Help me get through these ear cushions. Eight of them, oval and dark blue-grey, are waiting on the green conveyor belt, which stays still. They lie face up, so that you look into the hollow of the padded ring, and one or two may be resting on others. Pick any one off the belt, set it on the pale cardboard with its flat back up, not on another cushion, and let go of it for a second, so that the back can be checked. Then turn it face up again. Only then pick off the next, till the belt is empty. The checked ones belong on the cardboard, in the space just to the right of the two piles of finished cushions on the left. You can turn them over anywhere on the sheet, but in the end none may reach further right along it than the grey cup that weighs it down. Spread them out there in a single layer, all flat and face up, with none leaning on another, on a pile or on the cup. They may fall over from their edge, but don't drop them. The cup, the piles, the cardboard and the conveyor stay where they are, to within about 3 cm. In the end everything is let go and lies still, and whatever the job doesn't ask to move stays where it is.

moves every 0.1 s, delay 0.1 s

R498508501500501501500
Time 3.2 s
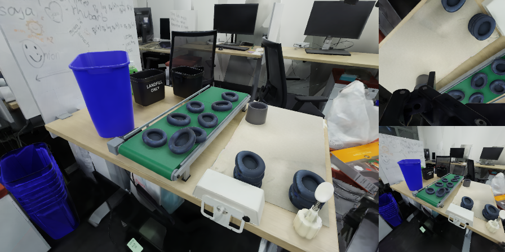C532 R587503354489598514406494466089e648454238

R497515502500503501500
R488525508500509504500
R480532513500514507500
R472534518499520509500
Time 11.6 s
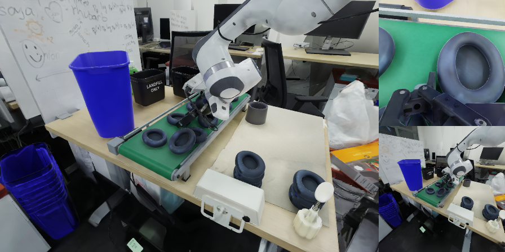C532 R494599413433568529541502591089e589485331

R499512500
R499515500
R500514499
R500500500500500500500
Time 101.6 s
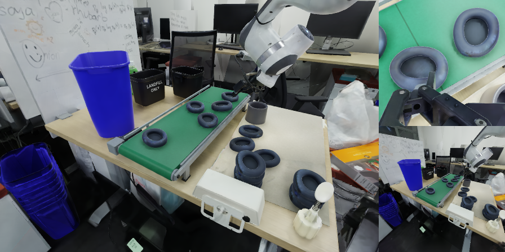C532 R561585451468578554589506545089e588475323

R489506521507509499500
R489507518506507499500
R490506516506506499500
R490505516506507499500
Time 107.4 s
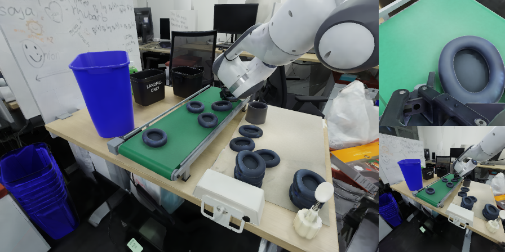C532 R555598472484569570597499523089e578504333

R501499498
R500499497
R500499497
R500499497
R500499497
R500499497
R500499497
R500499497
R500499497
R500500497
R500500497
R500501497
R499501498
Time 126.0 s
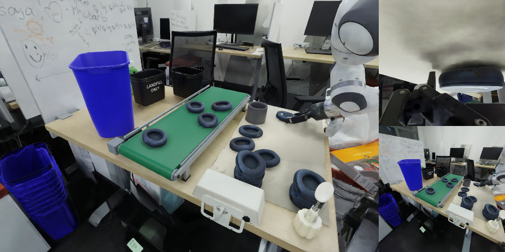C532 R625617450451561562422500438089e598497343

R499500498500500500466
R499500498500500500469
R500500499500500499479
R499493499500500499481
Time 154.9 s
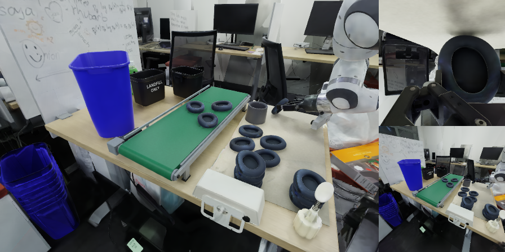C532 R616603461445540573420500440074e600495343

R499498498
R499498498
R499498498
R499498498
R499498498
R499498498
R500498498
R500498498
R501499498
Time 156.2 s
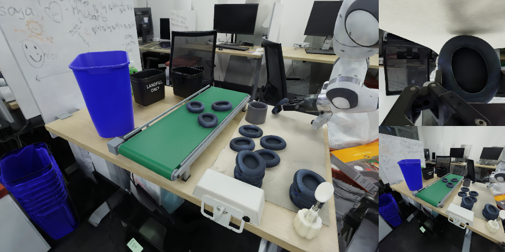C532 R616603460446541573420500440074e600494343

hold
hold
R500500500500500500516
R500500500500500500516
R500500500500500500516
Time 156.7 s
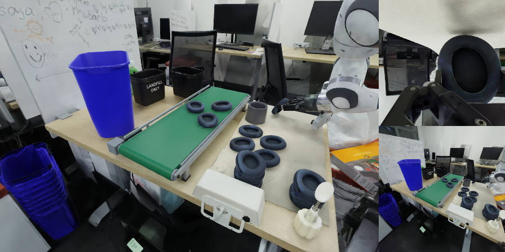C532 R616602460446541573420500440078e600494343

R500500500500500500507
R508496489496500497500
R516492478493500495500
R521490470490499493500
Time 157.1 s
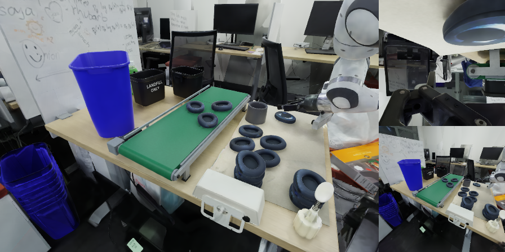C532 R617603459446542573420500441089e600493342

R521489468489500493500
R518490471490500495500
R511494479492500497500
R508497482493500498500
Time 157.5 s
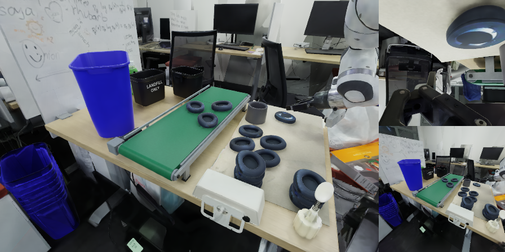C532 R624600452450551569420502440089e599487339

R508500484493500498500
R508501486493500497500
R508500488494500498500
R507499489494500498500
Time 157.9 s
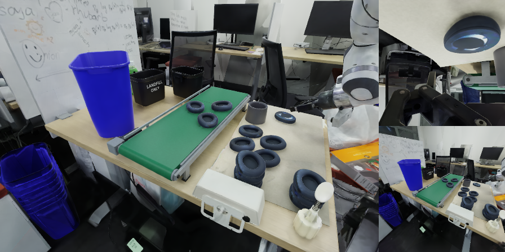C532 R626600447451556567420502440089e599484337

R507499490494500498500
R507499491494500498500
R506498491495500498500
R505498494496501499500
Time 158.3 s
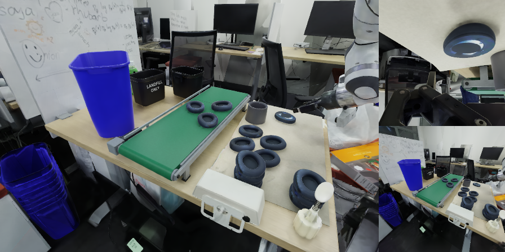C532 R628600445452559565420502440089e599483336

R503498496496501500500
R502499498497500500500
R501499499497500500500
R502499499
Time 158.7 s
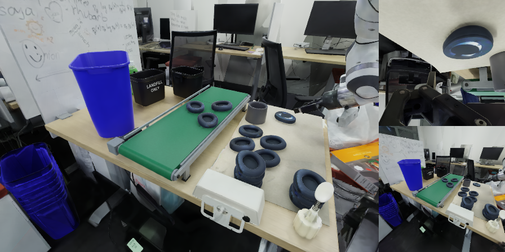C532 R628600444453560565420502440089e599482335

R502499499
R501498500
hold
hold
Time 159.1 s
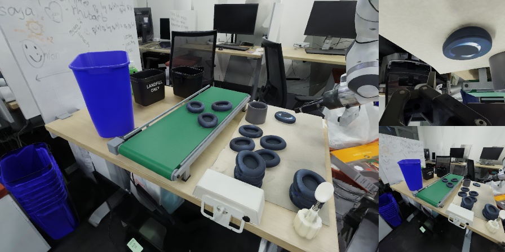C532 R629600443453561564420500440089e599482335

hold
hold
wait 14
R497514500500504500500
R492527500500507500500
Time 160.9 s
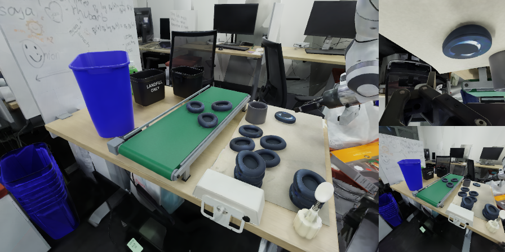C532 R628599443453562563420500440089e598482335

R492526500500507500500
R490531502500508499500
R493529505501509499500
R493527508501509499500
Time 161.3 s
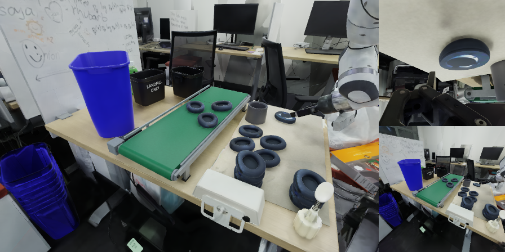C532 R626606443457562566416499446089e597484336

R495521507501507499500
R496518508502505499500
R497514509502504499500
R498513510502503499500
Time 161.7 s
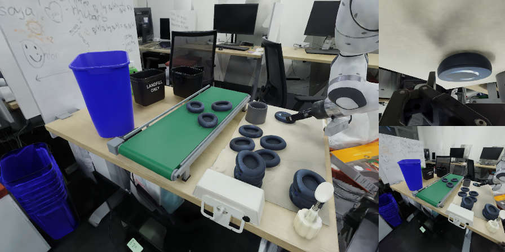C532 R624612444462563568413499452089e594488337

R498512509502502499500
R499510508
R499510508
R499510509
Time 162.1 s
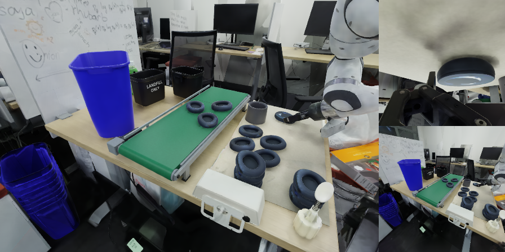C532 R623614446462563568412500452089e593490338

R498510510
R499509509
R501507507
R502505505
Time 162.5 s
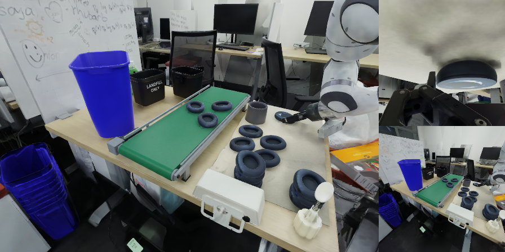C532 R622616447463563568412500452089e593492338

R503504504
R503503504
R503503504
R502503503
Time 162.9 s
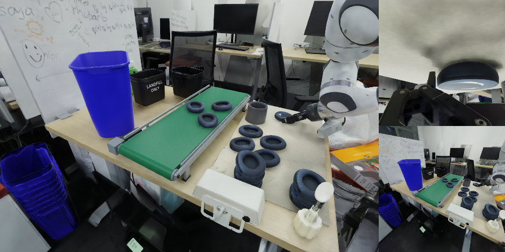C532 R622616448463562569412500453089e593493339

R501503502
R500502501
hold
hold
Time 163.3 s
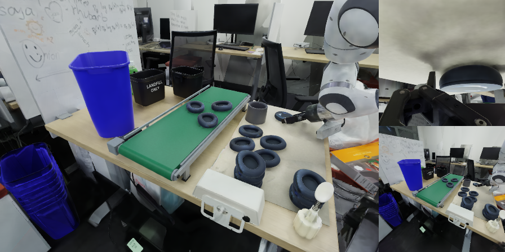C532 R623617448464562570411500454089e593494339

hold
hold
hold
R500499500500500500466
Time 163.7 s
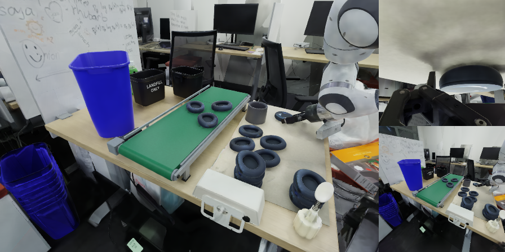C532 R622617449464562570411500454089e593494339

R500499500500500500466
R500499500500500500469
R500499500500500500479
R500491499500500500482
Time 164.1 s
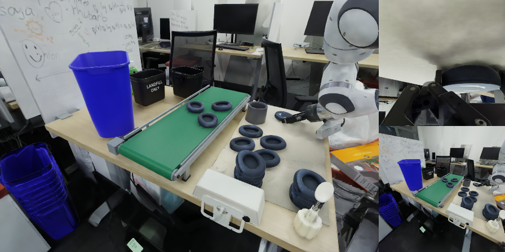C532 R622617449464562570411501454074e593494339

R500483499500500500483
R498470498498503504483
R496459496496504508490
R492459492493507514490
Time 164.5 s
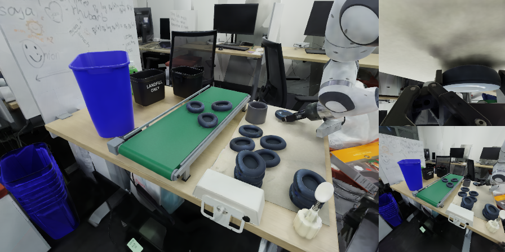C532 R623614450464561571411500455073e594492339

R490464487490510519490
R489472483489512523490
R488478481487512524490
R487482481487512525490
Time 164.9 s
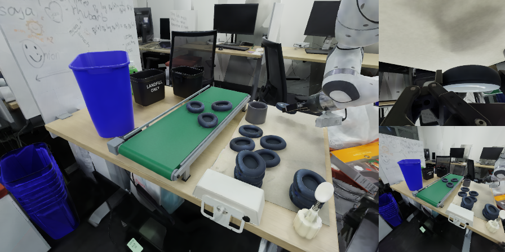C532 R621605450462560570408483465073e596485336

R486482482486512526490
R486481482486512526490
R485480482486512526490
R485480482486511526490
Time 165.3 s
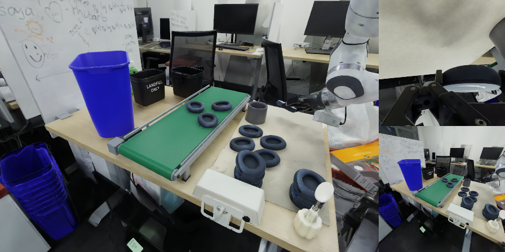C532 R618601448457559569411459480073e600480334

R484480481486511526490
R484481481485511526490
R484481481485511526490
R484481480485510526490
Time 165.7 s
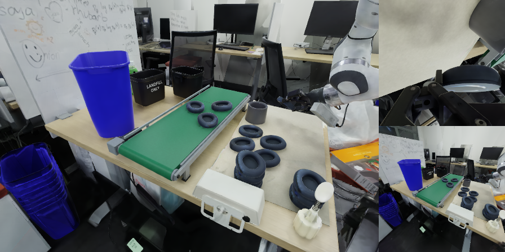C532 R616596446453557568421438497073e604475332

R484481480484510526490
R483481480484510527490
R483481480484509527490
R483481480484509527490
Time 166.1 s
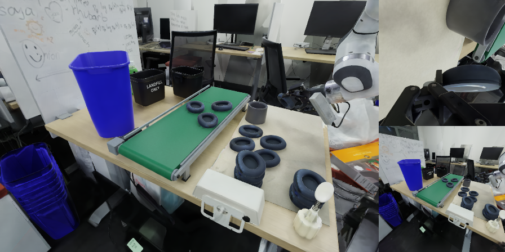C532 R613592445449554567438423515073e608471330

R483482479483509527490
R483482479483509527490
R482482479482508527490
R482482478482508526490
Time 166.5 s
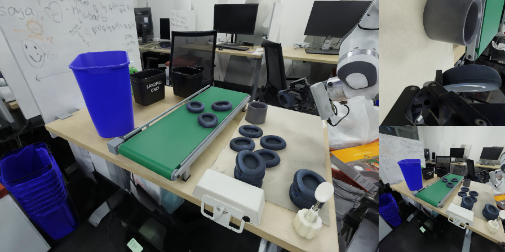C532 R610588443445551566459415533073e611468328

R483482478482508526490
R483482478481508526490
R483482478481508527490
R483482478481508527490
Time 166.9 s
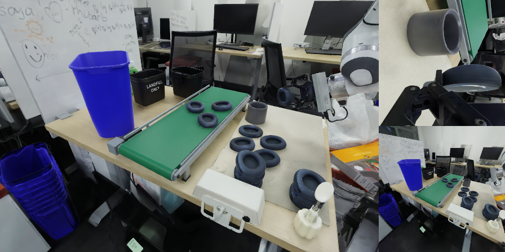C532 R607583441441549564483414549073e613465326

R483484478480507526490
R483487477480507526490
R482489478480507526490
R482492477479506526490
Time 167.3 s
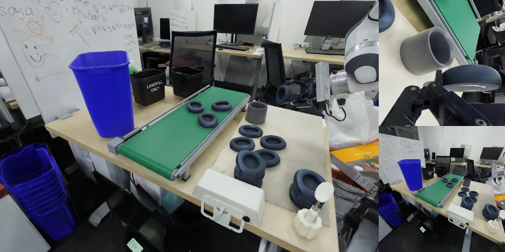C532 R604579439437545563507422562073e616463324

R482495477479506526490
R483497478478506526490
R484498478478506526490
R484500478478505525490
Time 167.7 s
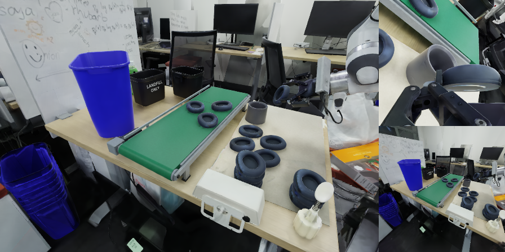C532 R601578437433541562528437573073e617462323

R484502478478505525490
R484509478477505525490
R483514478477505525490
R484524479477504525490
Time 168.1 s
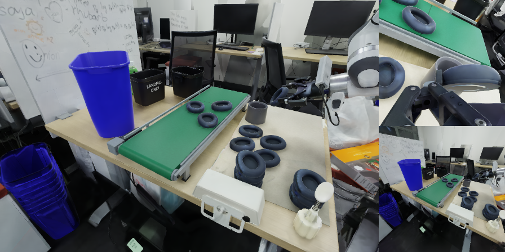C532 R598578435429538560545459579073e618463324

R484532481476504525490
R487539484479504522490
R489541487482503519490
R490536492486503516490
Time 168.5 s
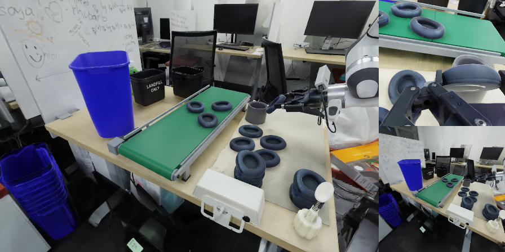C532 R595586431425535557555483582073e619466328

R492531496489502512490
R493525498492501509490
R494520498494500507490
R494517498495500507490
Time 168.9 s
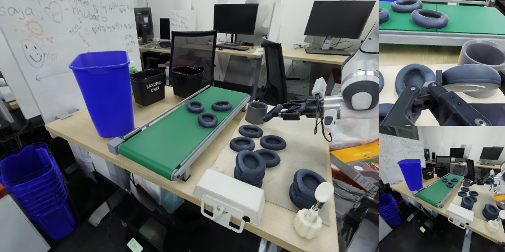C532 R594595430424534556557493582073e619472334

R495514497496500507490
R495513497496500506490
R496513497496499506490
R495513497497499505490
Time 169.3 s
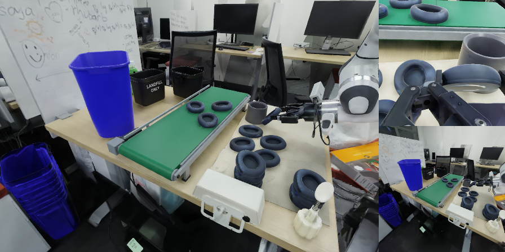C532 R593599430424533556558495582073e618474336

R495511496497499505490
R495508496497499505490
R495505496497500505490
R496503496498500505490
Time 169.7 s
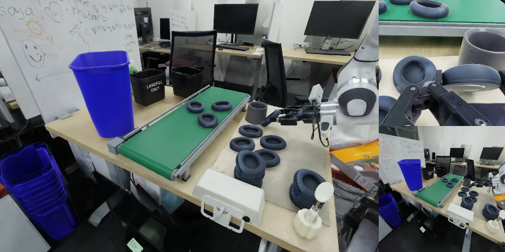C532 R593601430424534555557495582073e618476337

R496503495498500505490
R496503495498499505490
R497503495497500505490
R498502496497500503490
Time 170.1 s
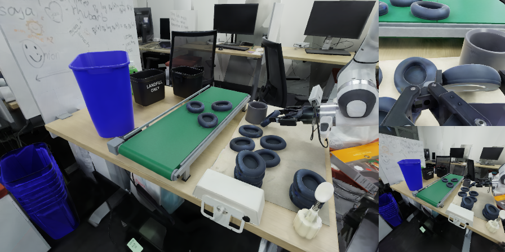C532 R593601430423532555557497582073e618477338

R499501498
hold
hold
hold
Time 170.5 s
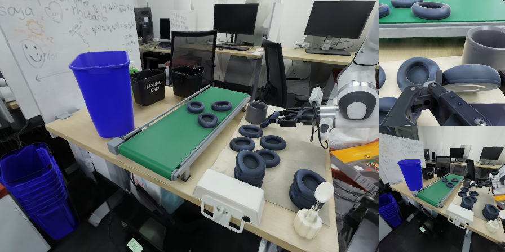C532 R592602429422531555558500582073e618478339

hold
R500498500500499500516
R500498500500499500516
R500499499500499500516
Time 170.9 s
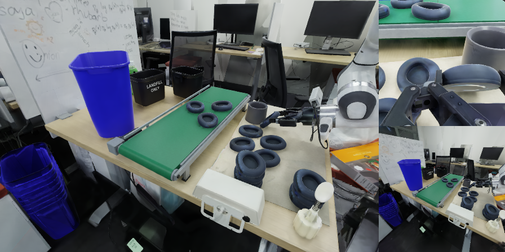C532 R592602429422531555558500582077e618478339

R500499499500499500508
hold
hold
hold
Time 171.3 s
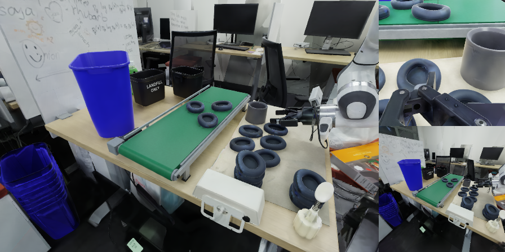C532 R592602429422531554557500582089e618478339

hold
hold
hold
hold
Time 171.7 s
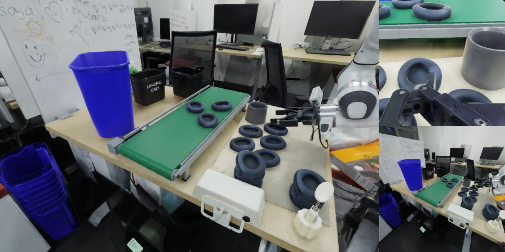C532 R592602429422531554557500582089e618477338

hold
R500493500
R500485500
R495474497497500500500
R490465495493499500500
R481469489485499499500
R473477483479499498500
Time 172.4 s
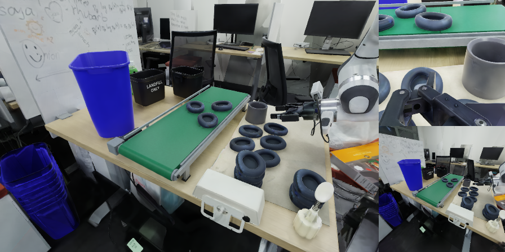C532 R591596430420531551555504583089e618474336

R466485478476500497500
R462491476474500496500
R460495475474502495500
R459496475475504494500
